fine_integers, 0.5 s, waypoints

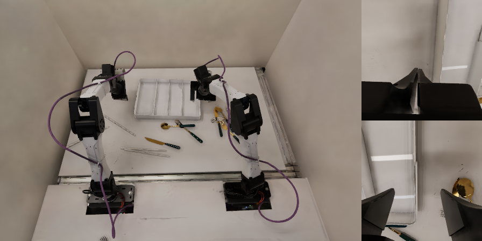R 481 -135 70, 49 -1 -87, -5 -100 -2, 80. L 501 286 69, 48 -20 -85, -4 -98 21, 0. Camera -186 10 954, 52 -2 -86, -3 -100 1
48107,-13456,7040,-30365,771,-7894,8020,50135,28589,6894,28359,150,7371,0

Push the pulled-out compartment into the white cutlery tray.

48749,-13091,5262,-30276,910,-8530,8020,51066,28189,5236,28233,96,7853,0
